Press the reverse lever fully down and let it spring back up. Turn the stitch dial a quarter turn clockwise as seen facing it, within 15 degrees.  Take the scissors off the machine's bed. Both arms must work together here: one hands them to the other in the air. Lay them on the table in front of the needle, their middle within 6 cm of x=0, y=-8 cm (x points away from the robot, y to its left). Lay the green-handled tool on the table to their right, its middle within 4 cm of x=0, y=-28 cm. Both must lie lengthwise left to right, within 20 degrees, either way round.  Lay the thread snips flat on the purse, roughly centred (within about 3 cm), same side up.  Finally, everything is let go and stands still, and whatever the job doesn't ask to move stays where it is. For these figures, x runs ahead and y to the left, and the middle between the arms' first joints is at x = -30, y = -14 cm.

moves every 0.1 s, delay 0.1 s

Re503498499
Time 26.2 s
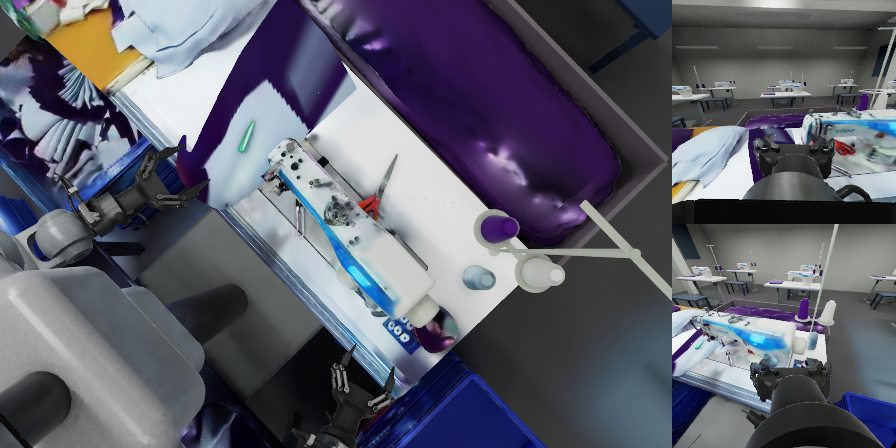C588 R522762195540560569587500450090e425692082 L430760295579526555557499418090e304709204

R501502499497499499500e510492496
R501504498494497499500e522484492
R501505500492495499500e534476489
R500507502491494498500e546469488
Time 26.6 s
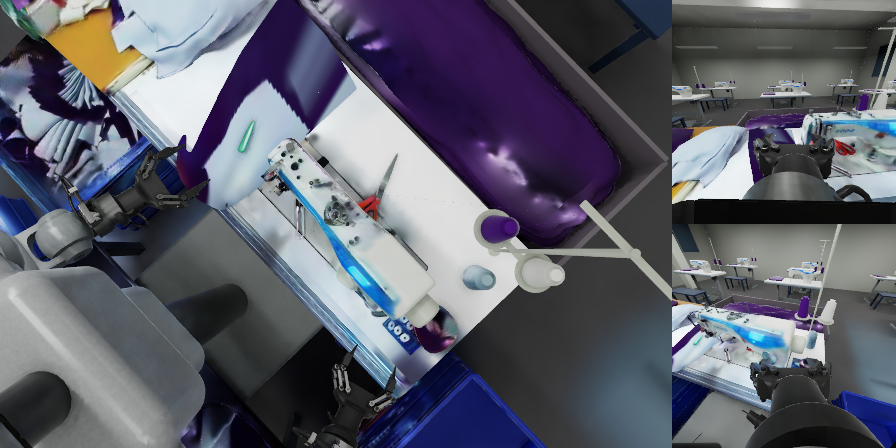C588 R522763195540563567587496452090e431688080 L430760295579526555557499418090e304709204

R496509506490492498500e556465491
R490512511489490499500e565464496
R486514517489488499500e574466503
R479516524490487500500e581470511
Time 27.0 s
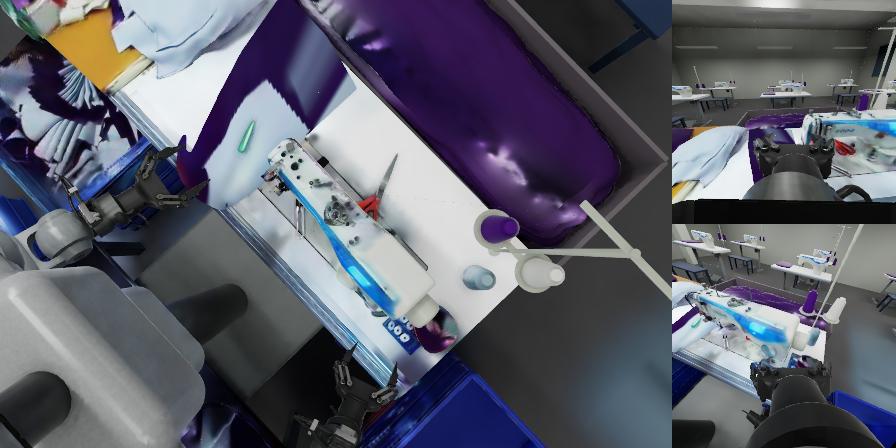C588 R522766197536571561591487461090e452676078 L430760295579526555557499418090e304709204

R470519529491486501500e584477520
R460522533492485502500e584486529
R451523535494485504500e581497536
R443523536496486505500e575508542
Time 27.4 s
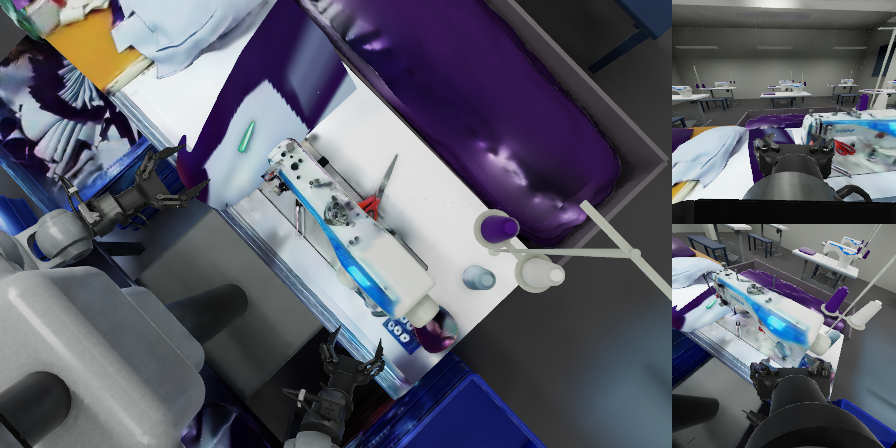C588 R512774207527578557596484477090e483668086 L430760295579526555557499418090e304709204

R438522535497487506500e568518546
R432519533498488507500e559526547
R432515529499489508500e548531546
R432513524500490509500e536534542
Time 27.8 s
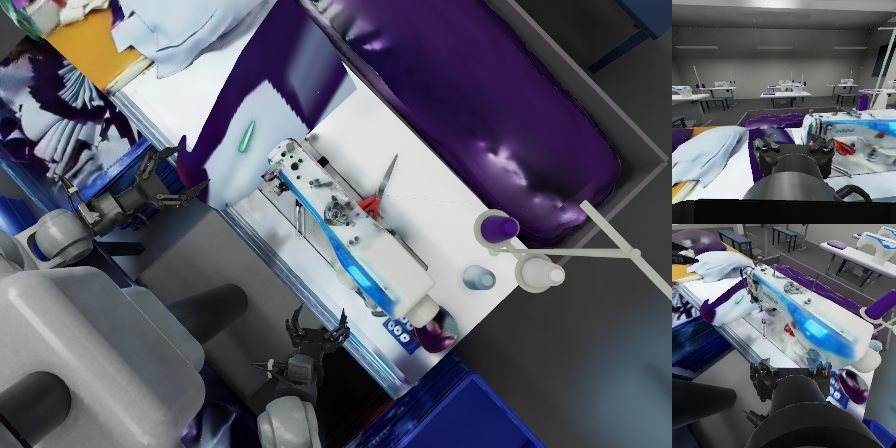C588 R491781220513582556599489492090e508674102 L430760295579526555557499418090e304709204

R441508520500492507500e527533537
R450505515500494506500e519530531
R460502511501496506500e512524523
R475501506500498504500e507514514
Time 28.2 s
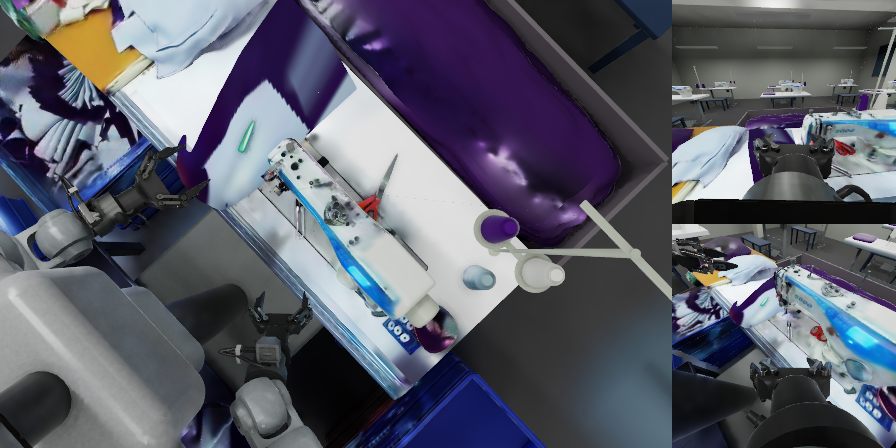C588 R469785227500582557600499502090e518686115 L430760295579526555557499418090e304709204

R489500503e503507507
R496499502
hold
hold
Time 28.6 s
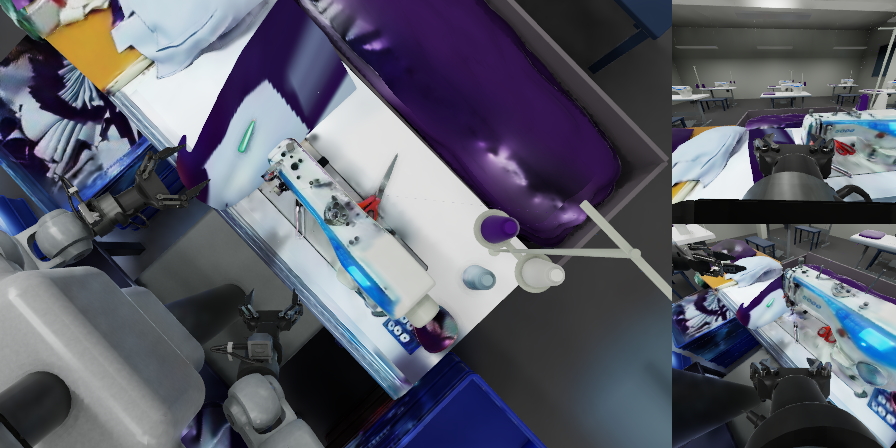C588 R466785228498582557600500503090e520690120 L430760295579526555557499418090e305710205

hold
R503508512499500500490 L503512505495496504493
R507516524498500500490 L505524509490493508493
R507511522500500499493 L507511506494495504495e499516519
R507511523500500499489 L508511507494495504491e499518524
R508517525498501500491 L509522507490494508492
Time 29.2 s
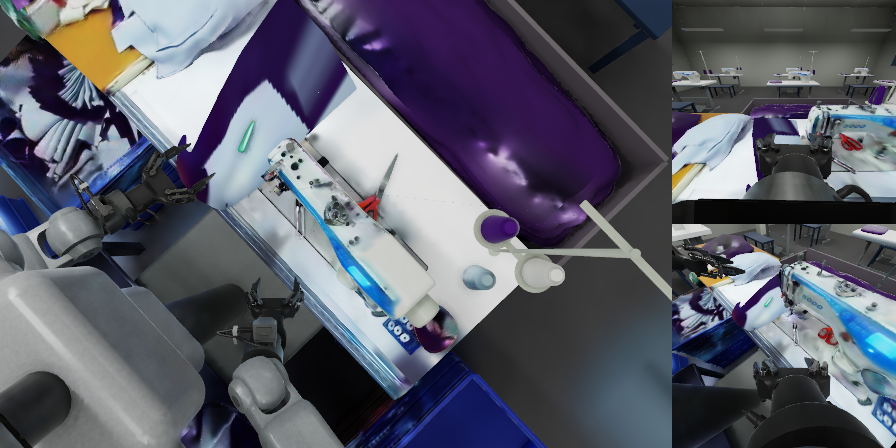C588 R468789234498584555600501502079e523694126 L431768298572539558564496423082e307715207

R508512521499500499493 L508512506494496504495
R507511523499500499489 L508511507494495503492e510522515
R509516526498501500491e509509534 L507523509490492507493e517532521
R508511522500500499494e508504528 L508514506494496505495
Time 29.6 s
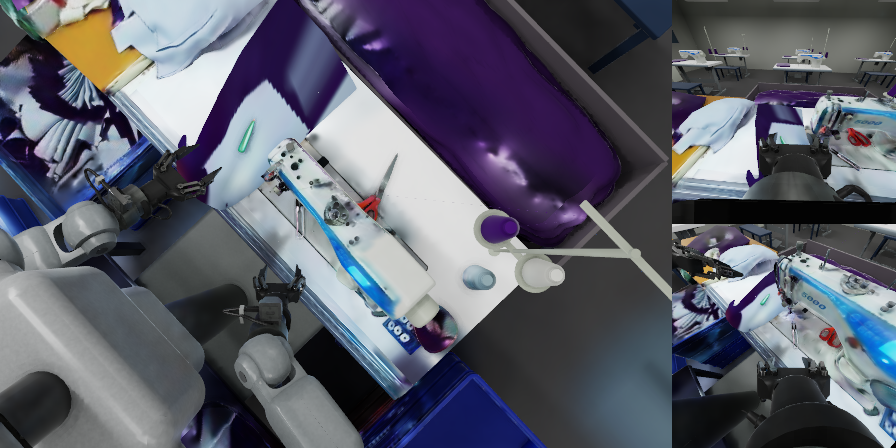C588 R470795242498585552600501501067e525699136 L433776301562553558571493430072e311725212

R508511522499500499489 L508514507494496505492
R508517525498500500490 L506524509490493508492e528533515
R508511522499500499493 L508514507494495504495e516522521
R507511521499500499489 L508515507494496505492
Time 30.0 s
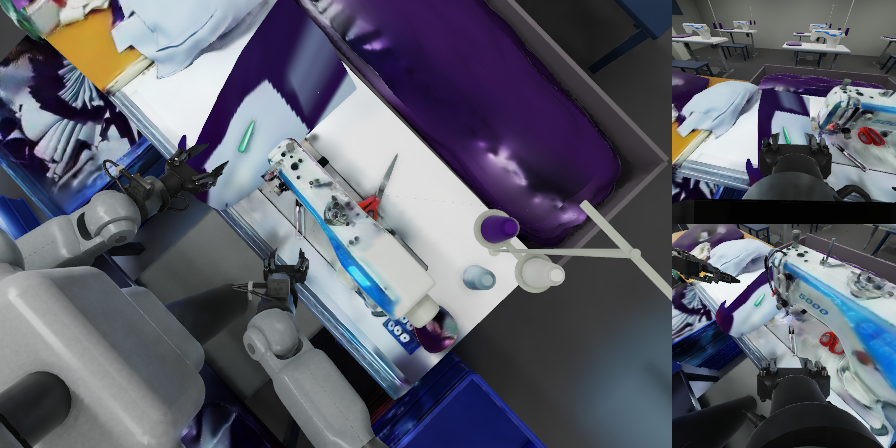C588 R473801250499586550600501500055e528702147 L435784304552564556577493437062e320737219

R509516526498501500491 L506525508490493508493
R508512521499501500493e504499527 L507514509495496505495
R507511522499500499489e504498530 L507516508495496506491e511511550
R508515524498500499491 L506524507490493508492e519514554
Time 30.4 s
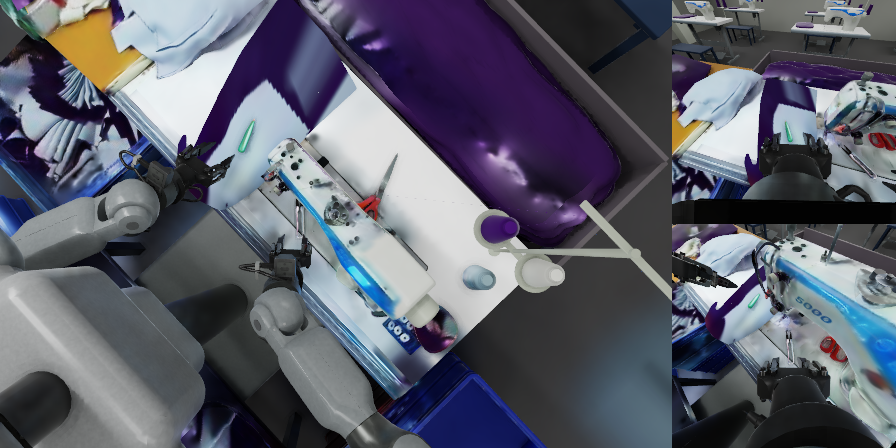C588 R476806258499588548600501499044e528704156 L437791306542574553583493445054e324743237

R508511521499500499494 L507515510495496505495
R503504509 L506514508495497505492
R501501502e503493508 L504519506492495507493e523510526
Re503492508 L507516510494495506495e524509526
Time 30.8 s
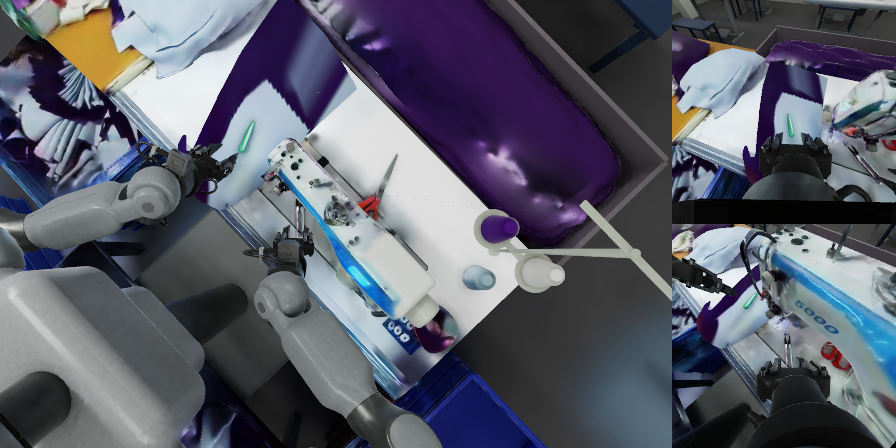C588 R477809264500588547600501499037e528705163 L438799309531583546587495452044e330748251

R502500501 L504510506497497503500
L502509504497498502492
L502510503496497503492e508499521
L502509505497497503495e508497528
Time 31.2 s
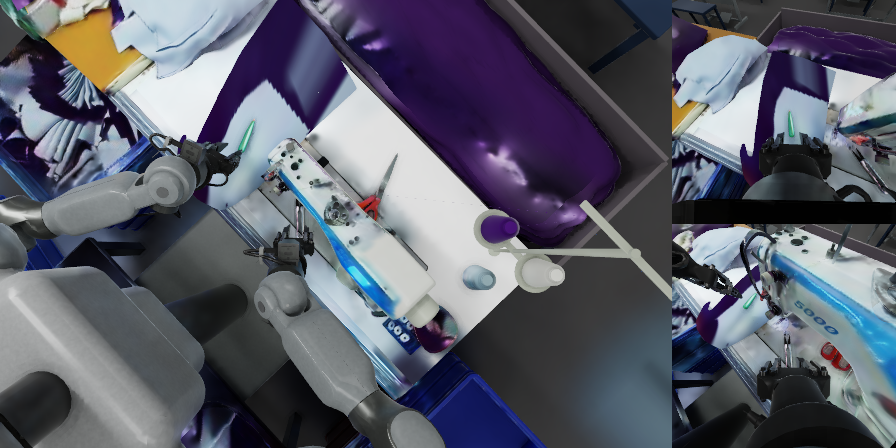C588 R478809264500588547600500499037e529703165 L440804310523588541590496457035e337750258

Re502494506 L502507506498498503500
Re502493507 L502507502497498503500
L502506503498498502500e505495522
L502506503498498502500e502491529
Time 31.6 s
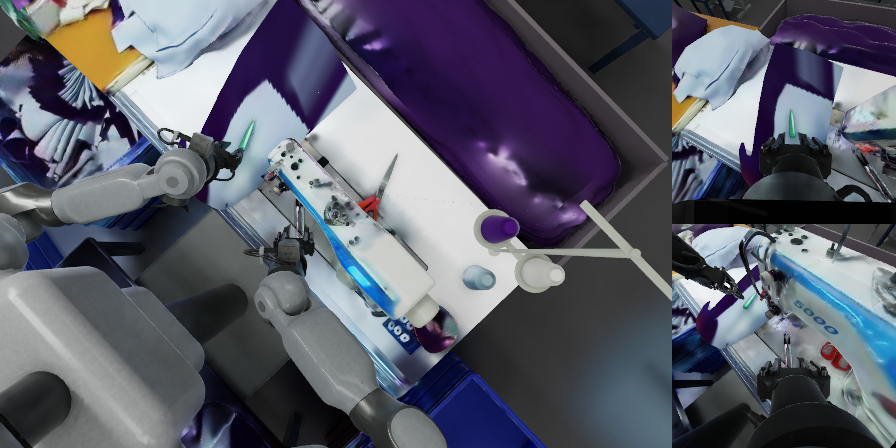C588 R478809264500588547600500499037e530702166 L441807312519590539592498460034e340750264

L500506505498499503500
L502504502
L500502502e500497507
Le499497506
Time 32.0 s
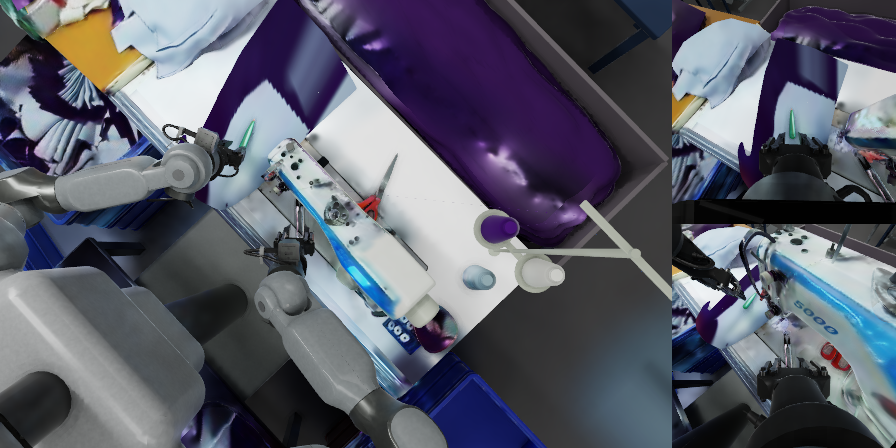C588 R478809264500588547600500499037e530702166 L441808313517591537592499461034e341748271

hold
hold
hold
R500509504500499500500 L502508503500499500500
R501516507500498500500 L503514505
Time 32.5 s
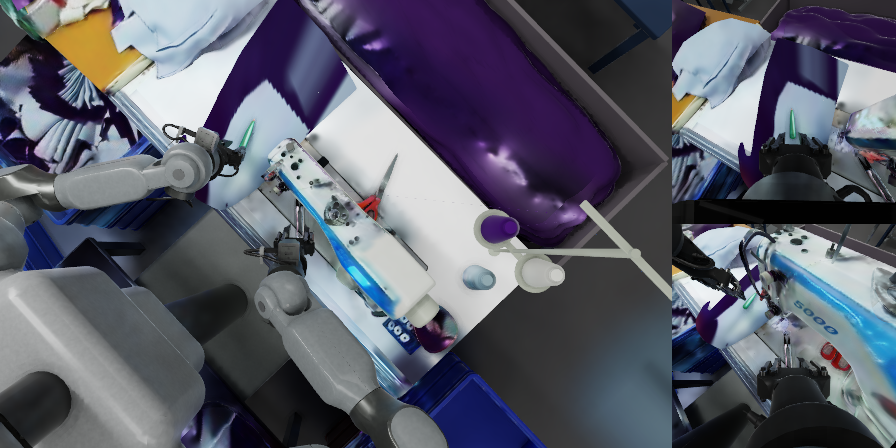C588 R478810264500588547600501500037e530702166 L441809313517591537592499461034e341747273

R501518507499497500500 L502516505500498500500e501493518
R500515505 L501513504e500490523
R501511505500498500500 L500510506
R499510503 L501508503
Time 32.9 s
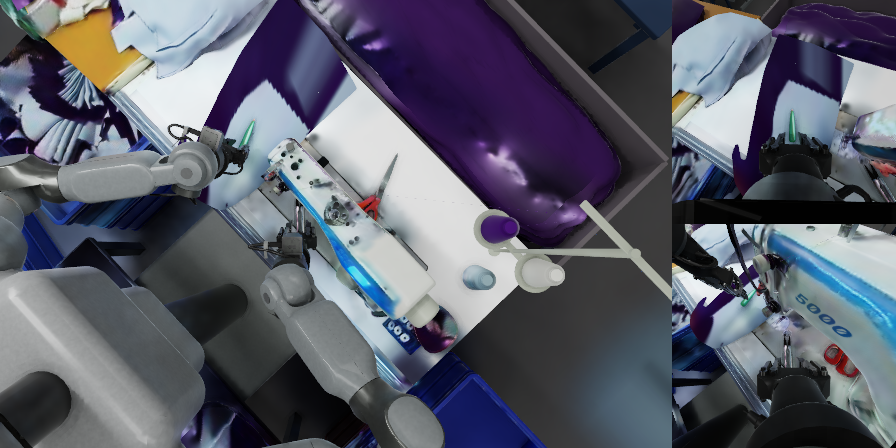C588 R478816267498588547600501503037e529703170 L442815315516591538593499463034e342745278

R500508502 L501506502500499500500
R499507502e500499508 L501506502e501493515
R499506503e500499508 L501506502e501491518
R500506503 L499505505
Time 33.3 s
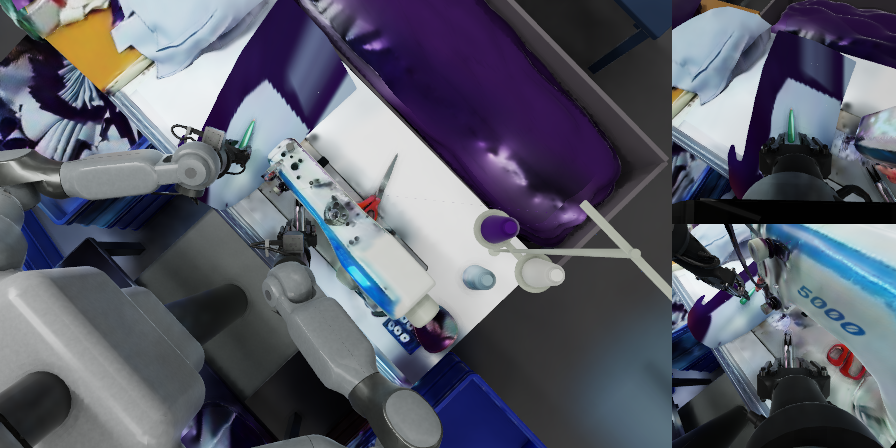C588 R478819268498588547600501504037e528704172 L443817316516591538593499464034e342744280

R500505504 L501506502
R499504501 L500504501
R499502500 Le501498505
R499502499 Le501497505
